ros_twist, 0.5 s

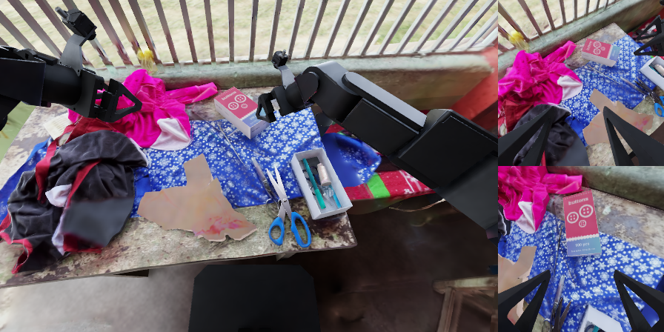R 629 -42 321, 35 46 -82, 58 -79 -19, 99. L 531 272 445, 57 -31 -76, -47 -88 0, 73. Base. Camera 220 23 718, 50 0 -86, 0 -100 0

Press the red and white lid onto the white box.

right_twist: {linear: {x: 0.165, y: 0.108, z: -0.040}, angular: {x: 0.24, y: -0.06, z: 0.20}}
right_gripper: {position: 0.100}
left_twist: {linear: {x: 0.000, y: 0.000, z: 0.000}, angular: {x: 0.00, y: 0.00, z: 0.00}}
left_gripper: {position: 0.074}
cmd_vel: {linear: {x: 0.000, y: 0.000}, angular: {z: 0.000}}
